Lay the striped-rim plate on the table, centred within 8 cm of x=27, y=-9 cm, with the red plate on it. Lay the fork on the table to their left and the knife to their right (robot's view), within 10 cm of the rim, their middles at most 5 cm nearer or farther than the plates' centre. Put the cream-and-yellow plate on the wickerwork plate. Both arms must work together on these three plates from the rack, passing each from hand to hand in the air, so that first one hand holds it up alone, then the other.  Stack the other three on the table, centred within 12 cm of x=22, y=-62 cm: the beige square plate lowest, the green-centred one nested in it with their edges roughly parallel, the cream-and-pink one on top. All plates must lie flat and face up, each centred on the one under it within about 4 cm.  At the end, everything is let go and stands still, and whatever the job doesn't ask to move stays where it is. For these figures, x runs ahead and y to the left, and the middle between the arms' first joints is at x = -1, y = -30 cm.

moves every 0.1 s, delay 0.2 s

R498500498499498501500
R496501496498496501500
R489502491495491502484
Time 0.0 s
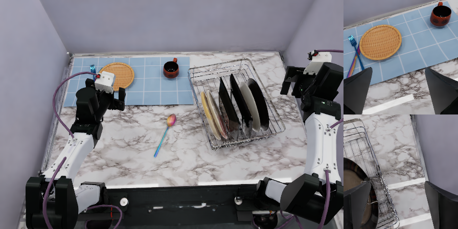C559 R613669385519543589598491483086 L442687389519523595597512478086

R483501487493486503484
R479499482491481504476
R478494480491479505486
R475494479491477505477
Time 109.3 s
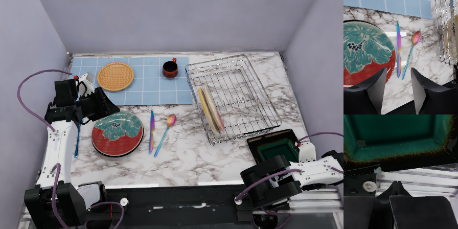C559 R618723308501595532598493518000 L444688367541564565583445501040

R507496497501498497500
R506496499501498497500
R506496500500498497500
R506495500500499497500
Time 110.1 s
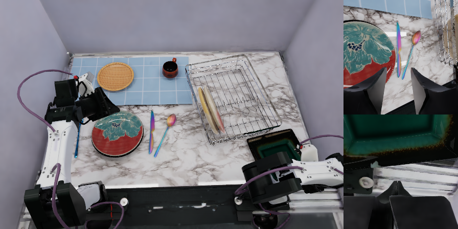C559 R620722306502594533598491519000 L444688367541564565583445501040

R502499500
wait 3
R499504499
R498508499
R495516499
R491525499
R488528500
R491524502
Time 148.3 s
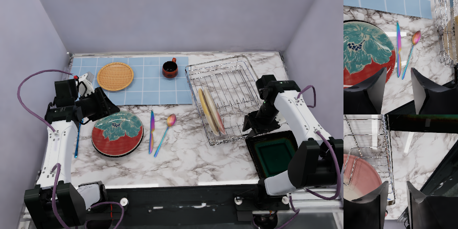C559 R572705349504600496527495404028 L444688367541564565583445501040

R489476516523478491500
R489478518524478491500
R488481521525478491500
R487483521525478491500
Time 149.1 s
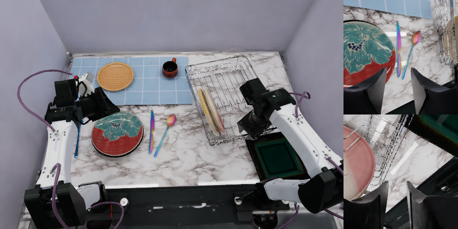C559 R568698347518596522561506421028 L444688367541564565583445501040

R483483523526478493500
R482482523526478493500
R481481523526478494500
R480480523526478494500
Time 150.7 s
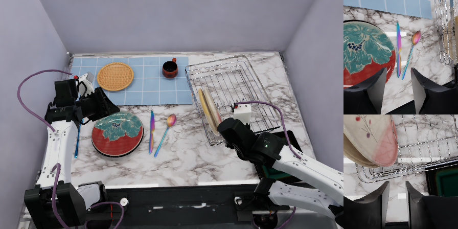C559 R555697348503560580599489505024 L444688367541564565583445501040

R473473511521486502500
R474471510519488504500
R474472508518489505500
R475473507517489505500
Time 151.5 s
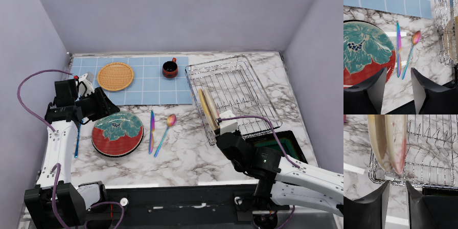C559 R548697348487545589591470529024 L444688367541564565583445501040

R483475505510496511500
R484476505509497512500
R484476505508498512500
R484477505508498512500
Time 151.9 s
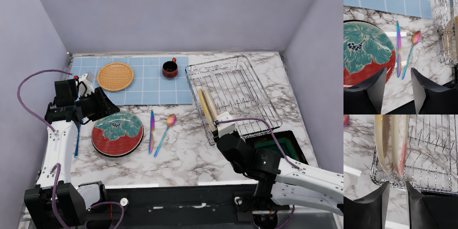C559 R547696348484542589589467531024 L444688367541564565583445501040

R485478504507499511500
R488481504506499510500
R491485504504500509500
R493488504503500507500
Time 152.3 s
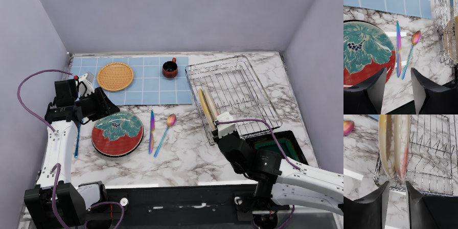C559 R545694349481538591590469532024 L444688367541564565583445501040

R495492503502500505500
R496495501
R498498500
hold
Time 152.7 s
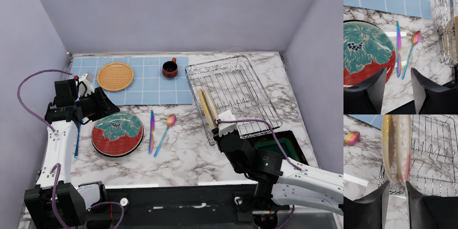C559 R543691349479534592591474531024 L444688367541564565583445501040

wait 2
R499502507499501499500
R499503515
R496507528500501499494
R493510538500500499494
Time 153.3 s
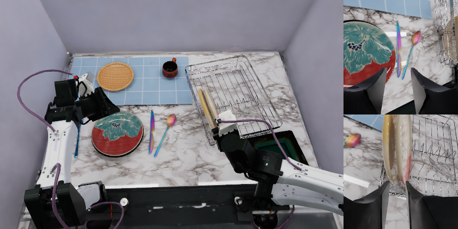C559 R543690350479533592592474530024 L444688367541564565583445501040

R489510530500497500495
R487511529500495500500
R487514530499494500500
R489517528498495499500
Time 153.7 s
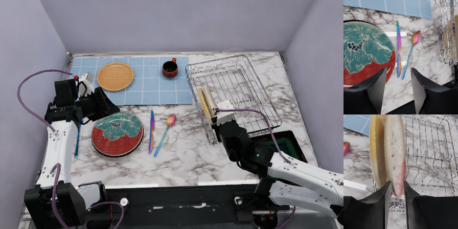C559 R543691360484532593593474525018 L444688367541564565583445501040

R492514523499496499500
R494507512500496500495
R496499506501497502495
R497499503
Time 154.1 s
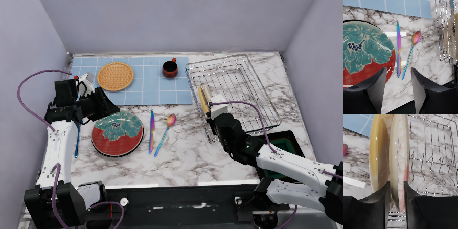C559 R541697368483535592592472528018 L444688367541564565583445501040

R499500503
R499500503
R499500503
R500500503501500501495
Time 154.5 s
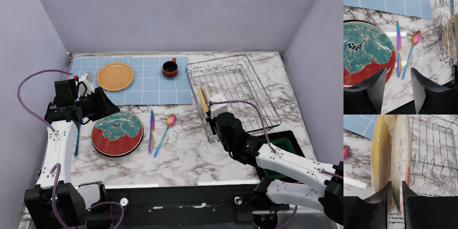C559 R540696368481535592592473529014 L444688367541564565583445501040

R500501502501500500495
hold
R501502500
R502502500
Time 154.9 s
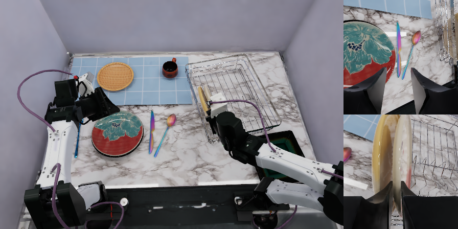C559 R539696369480534592592474530011 L444688367541564565583445501040

R502502500
R502502500500501499490
R502502500500501499490
R502502499499501499490
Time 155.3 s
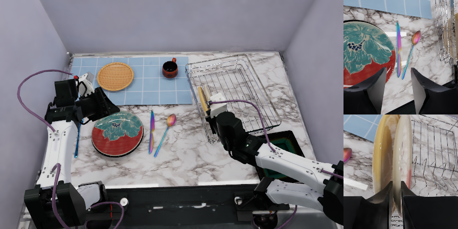C559 R539696369479534592592474530010 L444688367541564565583445501040

R502502499
R502502499
R502502499
R502502499
R502499500499501500491
R502495500499501502491
R500485500499501504491
R499474500498501506491
R496460501498500507491
R492447502500500508491
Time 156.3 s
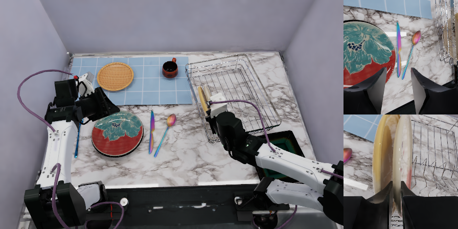C559 R539696369479534592592475530010 L444688367541564565583445501040

R490436503502499508491
R489427505505500508491
R492427505506499507491
R495432505505499506491
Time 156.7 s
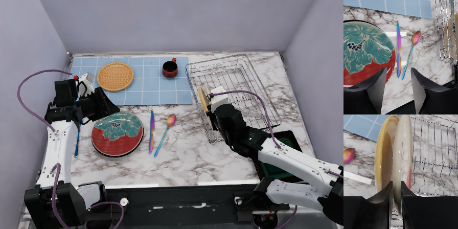C559 R539691368480540590592477531010 L444688367541564565583445501040

R499444504505499505491
R501451504505499504491
R502461503505500504491
R501467503506500504491
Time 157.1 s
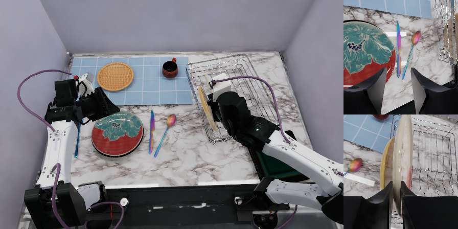C559 R537676370479539590593480531010 L444688367541564565583445501040

R496470503506499505491
R494469503507498506491
R493468504508498507491
R493466504508498507491
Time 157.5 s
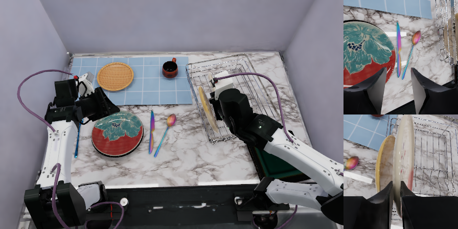C559 R539675369481542589593478530010 L444688367541564565583445501040

R493467504508498507491
R494473503507498507491
R495483501505499505491
R497492499503499503491
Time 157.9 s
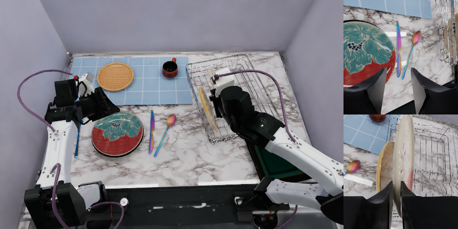C559 R538670370480538590593479530010 L444688367541564565583445501040

R497497499
hold
hold
hold
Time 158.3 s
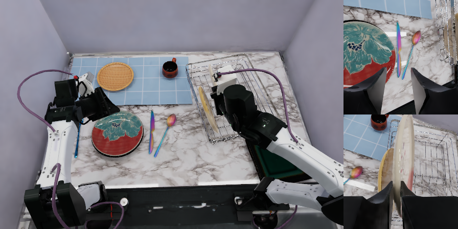C559 R538667371479534592594481529010 L444688367541564565583445501040

R500502499
R500502499
R500503499
R500503499
R500503499
R500503500
R500503500
R500503500
R500503500
R500503500
R500503500
R507503497498501498491
R514503494497502497491
R527503487495505493491
R538504482493507490491
